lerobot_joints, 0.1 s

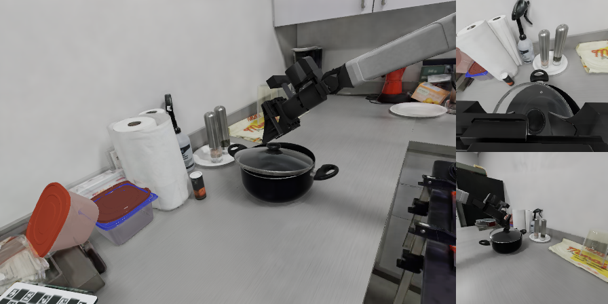R joints -2 127 102 -11 -9 7, 597 14 181, 81 13 -57, 2 -98 -19, 74. Camera 249 592 483, 61 -65 -44, -77 -63 -13
{"j1.pos": -1.6, "j2.pos": 126.5, "j3.pos": 102.1, "j4.pos": -10.9, "j5.pos": -8.6, "j6.pos": 7.2, "grip.pos": 100}

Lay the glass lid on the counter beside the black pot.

{"j1.pos": -1.6, "j2.pos": 128.5, "j3.pos": 101.6, "j4.pos": -11.0, "j5.pos": -9.5, "j6.pos": 7.6, "grip.pos": 100}
